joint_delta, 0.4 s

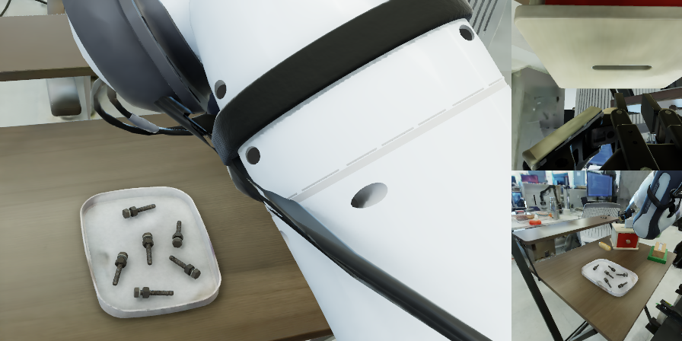R joints 35 56 -44 -115 17 203 36, 739 -151 150, 68 -45 -58, 56 83 2, 23. Camera -97 213 690, 74 -22 -63, -17 -98 15

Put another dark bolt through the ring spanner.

R530326514420432338444499
